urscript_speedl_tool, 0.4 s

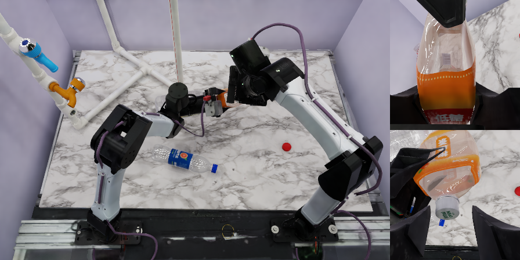R 140 709 506, -6 82 56, 99 11 -5, 59. L 120 791 565, 98 -4 17, 16 58 -80, 41. Camera 957, 0 87 49, 100 0 0

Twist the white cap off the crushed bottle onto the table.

speedl(in_tool([0.001, 0.001, -0.002, 0.00, 0.00, 0.01]), a=5) # right
rq_move(85) # right
speedl(in_tool([0.002, -0.001, 0.000, 0.00, 0.00, 0.00]), a=5) # left
rq_move(255) # left
